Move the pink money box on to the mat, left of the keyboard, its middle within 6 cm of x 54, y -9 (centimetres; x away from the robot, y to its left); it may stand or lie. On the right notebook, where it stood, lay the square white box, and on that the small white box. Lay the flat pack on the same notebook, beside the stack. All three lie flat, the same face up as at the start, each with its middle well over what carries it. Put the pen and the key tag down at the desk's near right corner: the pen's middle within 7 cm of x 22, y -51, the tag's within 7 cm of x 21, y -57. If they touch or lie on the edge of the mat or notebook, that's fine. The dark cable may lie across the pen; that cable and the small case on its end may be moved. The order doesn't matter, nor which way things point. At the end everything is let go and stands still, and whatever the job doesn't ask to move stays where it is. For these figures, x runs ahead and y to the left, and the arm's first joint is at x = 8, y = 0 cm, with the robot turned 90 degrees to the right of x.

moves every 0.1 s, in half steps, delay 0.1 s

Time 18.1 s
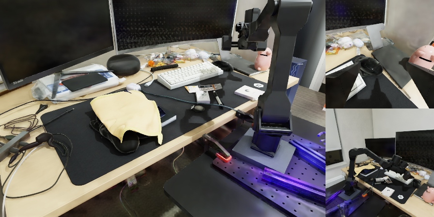C532 R592575504511543590599501487086

R654546485508532499500
R611532484506522499500
R563518488504512499500
R524506496
hold
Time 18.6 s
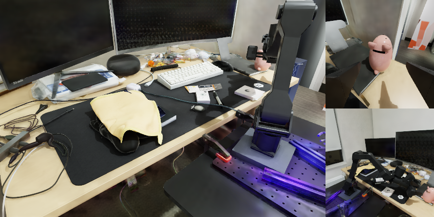C532 R622584501531538587594501467086

hold
hold
hold
R504504510
R505510519
R507510527
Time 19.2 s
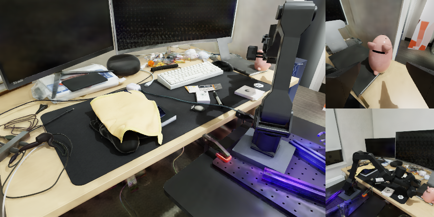C532 R622584502531538587594501467086

R509510527
R508512525
R506510525
R505510528
R505510528
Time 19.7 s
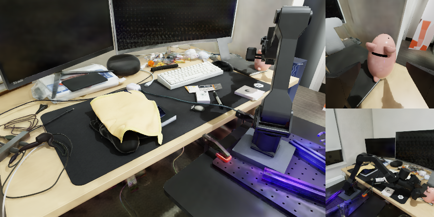C532 R624588508530538587594501467086

R508512525
R509510527
R509508527
R509508527502500500500
R508510525
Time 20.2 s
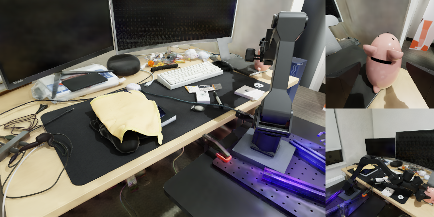C532 R626591515530538587594501467086

R511510527
R507504519
R504502512
R499500506502500500495
R498500502500500500495
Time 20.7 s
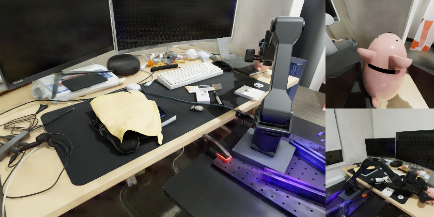C532 R627593519530538588594501467085

R498500500500500500490
R500500500500500500490
R500496500502500500490
R500498500500500500490
R500500500500500500495
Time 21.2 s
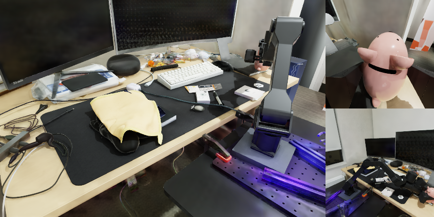C532 R627593520530538588594501467073

R500498500500500500495
R500486500500500500495
R500472500500500500505
R496444499
R491424495
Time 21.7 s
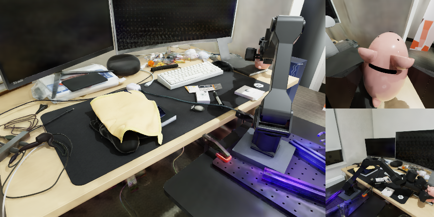C532 R627590520530538587594501467073

R467418487
R448422478
R461456484
R487488494
R502504500
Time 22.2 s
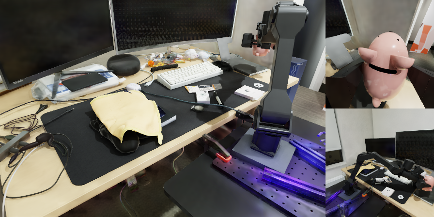C532 R620573517530537588594501467073

R500502500
hold
hold
R482500503500496500500
R437502509500486500500
R372506511500470500500
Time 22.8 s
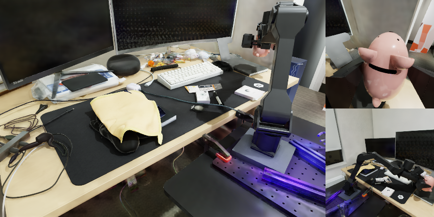C532 R618574517529538588595501468073

R314510505500456500500
R271510489498446500500
R239512465498438500500
R222514435500432500500
R222514402500428500500
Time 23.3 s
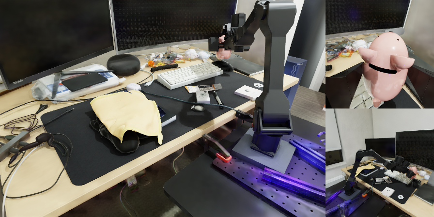C532 R565576514489538592599502511073

R236516374500428498500
R262516351500430498500
R297516341500434500500
R336516343500442500500
R377512358500452500500
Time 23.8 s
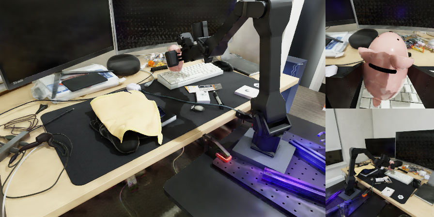C532 R505579480439538569576502565073

R416508388502462500500
R454506433500478500500
R483504472500492500500
R497500494
hold
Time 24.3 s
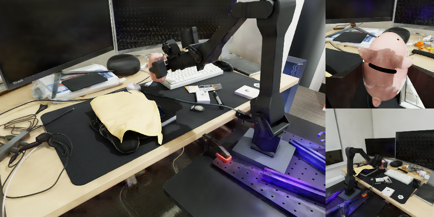C532 R489581460425538554559501581073

hold
hold
hold
R500510500
R502522502
R502530500
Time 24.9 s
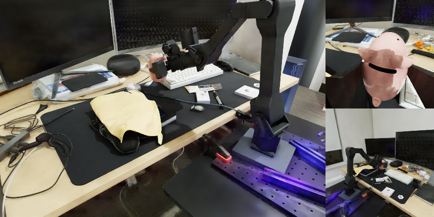C532 R489582461425538555559501580073

R500530500
R500528498
R500530498500498500500
R502532500
R500530500
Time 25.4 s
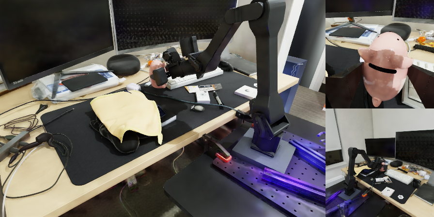C532 R490589460425538554559501581073

R500528500
R500530500
R500522498
R500514498
R500506500500500500514
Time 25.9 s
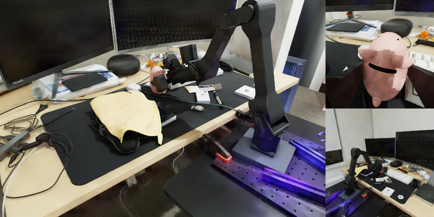C532 R490595460425537554559502581073

R502502500498500500514
R502500500500500500510
hold
hold
hold
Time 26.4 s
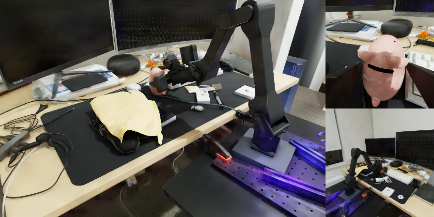C532 R490595460425537554559502581086

hold
R523484480
R549462463
R563452455
R563450453
R556446468493506497495
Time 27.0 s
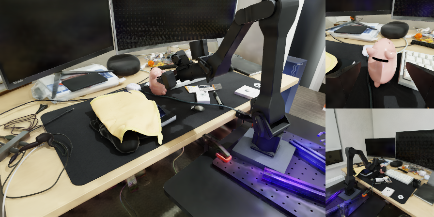C532 R499587453425537554559502581086

R544438483487514494495
R560434486480522489490
R581432485478526488490
R590436483476528488495
R588442483476528488490
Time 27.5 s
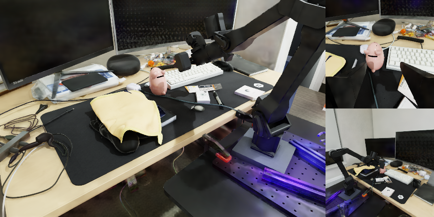C532 R515572449437550559571507570067

R553466489485518492490
R515488495496506499490
R498502500500500500490
R500500500500500500490
R500498500500500500493
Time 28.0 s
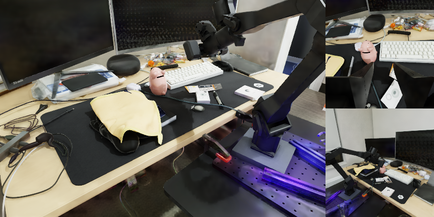C532 R524566447445558560578510562040

R500500500500500500490
R500498500500500500490
R500498500500500500508
R500500500500500500495
hold
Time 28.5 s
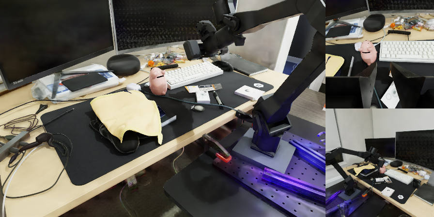C532 R524566447445558560578510562028

hold
hold
R514524502489510498500
R553580503465534488500
R601638495439562476500
R632658474429576465500
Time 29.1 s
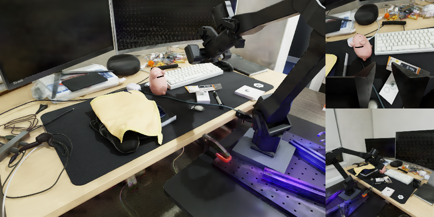C532 R531576447458570557587514548030

R630634454439572464500
R590582459461548472500
R539532479484522488500
R508506497496504499500
hold
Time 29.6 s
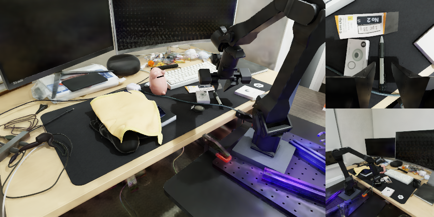C532 R554599439497593537600502504030

hold
hold
hold
R498512500
R498522500502500498500
R498526500
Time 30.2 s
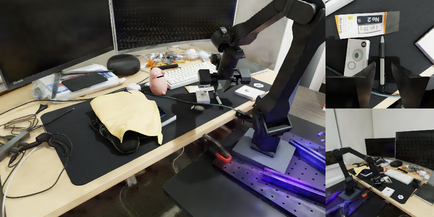C532 R553600440497593537600502504030

R500528500
R500528502
R500528500
R500520498
R500512500
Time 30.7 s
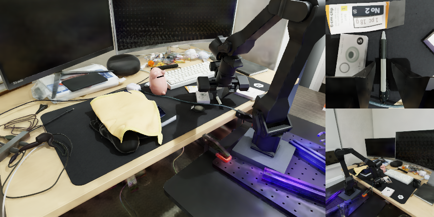C532 R553607439497593538600501504030

R500508500500502500494
R500504500500502500494
R502502498498500500488
R500502498498500500489
R498500500500500500490
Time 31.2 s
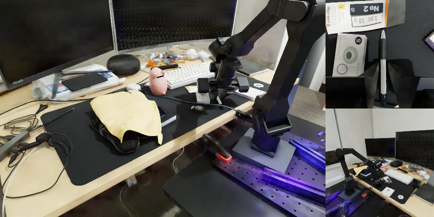C532 R553608440498593538600501503014

R500500500500500500494
R500500500500500500495
R502500500500500500495
R500502498500500500495
R500502500500500500495
R504494501508500499504
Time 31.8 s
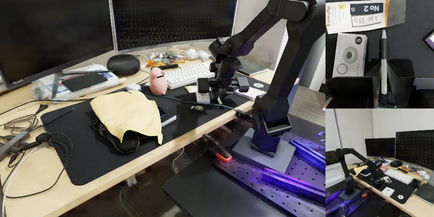C532 R553608440498593538600501503009

R507486503516500499500
R512478512522500500500
R518474523522500500500
R521470531516500499500
R523466531510500500500
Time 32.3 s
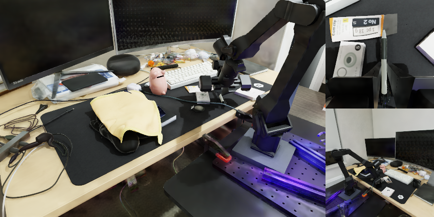C532 R556604443497587550600501504009

R513446520
R503432506
R498452502
R500482500
hold
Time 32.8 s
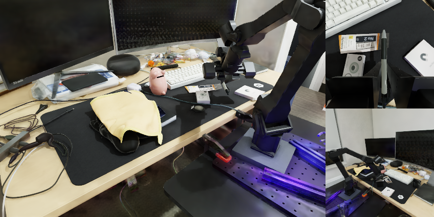C532 R558593446497585553600501504009

hold
hold
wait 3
R501498504
R509496515497500496500
R515490532495496495500
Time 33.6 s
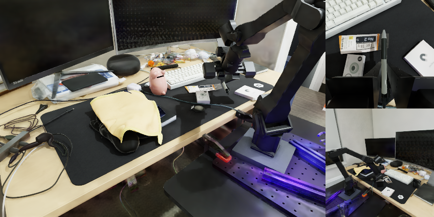C532 R558592447497585553600501504009

R526486548493494495500
R538484560491492495500
R550486571489492494500
R562488579489492494500
R577492583489490496500
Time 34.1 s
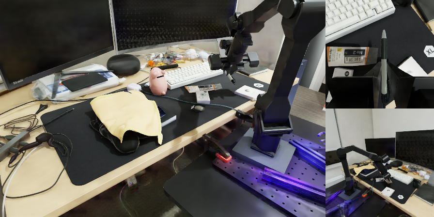C532 R567589461498589546600497509009

R591498582489488498500
R602506578489488498500
R611514573492488499500
R618520561494488501500
R620524549496490503500
